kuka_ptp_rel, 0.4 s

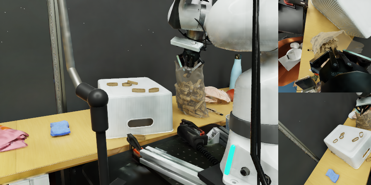R joints -24 7 -3 -135 12 156 33, 508 -256 200, 24 -4 -97, 92 34 21, 12. Camera -262 457 372, 84 -49 -25, -50 -86 0

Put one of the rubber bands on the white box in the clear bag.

PTP_REL {A1 -0.41, A2 0.19, A3 0.38, A4 0.14, A5 0.00, A6 0.15, A7 -0.03}
GRIP(0.1)
